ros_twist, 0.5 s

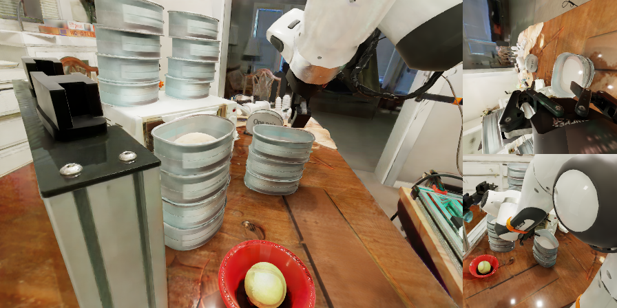R 495 -1 253, 19 -78 -60, -25 55 -80, 88. Camera 443 549 363, 29 -85 -44, -92 -37 10

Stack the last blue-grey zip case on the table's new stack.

twist: {linear: {x: 0.039, y: -0.137, z: 0.001}, angular: {x: 0.26, y: 0.15, z: -0.15}}
gripper: {position: 0.088}
